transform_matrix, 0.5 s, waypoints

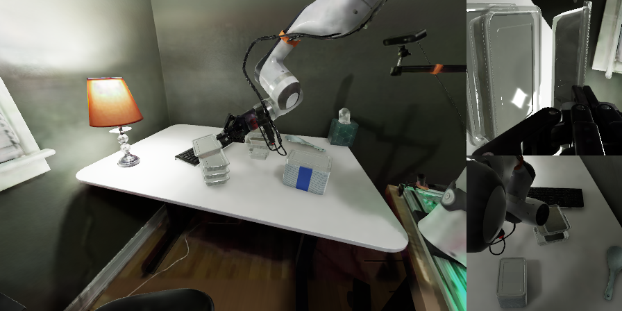R 673 -18 170, 63 65 -44, 31 31 90, 4. Camera 323 506 414, 43 -78 -45, -87 -48 0
matrix: -0.716 0.307 0.628 0.673 0.698 0.309 0.645 -0.018 0.004 0.900 -0.436 0.170; gripper: 0.004

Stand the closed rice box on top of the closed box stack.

matrix: -0.715 0.298 0.633 0.666 0.699 0.305 0.646 -0.028 -0.001 0.905 -0.426 0.142; gripper: 0.000
